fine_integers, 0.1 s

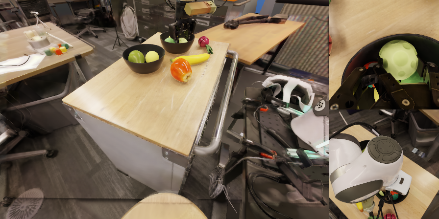R 574 -193 38, 0 0 -100, 51 86 0, 54. Camera 370 446 305, 29 -61 -74, -91 -41 -2
57403,-19299,3818,8261,30270,-21,5381

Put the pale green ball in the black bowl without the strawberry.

57178,-19197,6366,8243,30261,-5,1349
